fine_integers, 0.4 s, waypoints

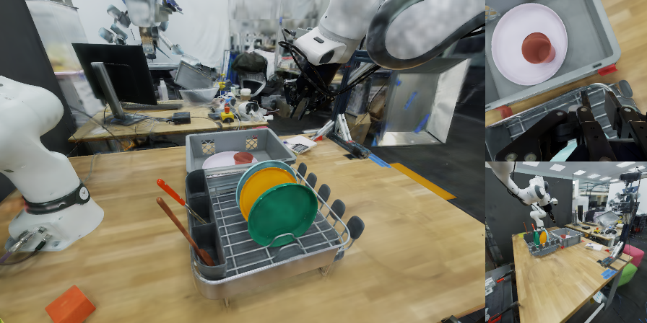R 650 281 311, 40 6 -92, -37 -90 -22, 22. Camera 180 578 496, 80 -24 -54, -28 -96 2
65010,28107,31146,-28743,6231,-5753,2198

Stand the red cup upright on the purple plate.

65116,28194,30879,-28752,6264,-5665,2244
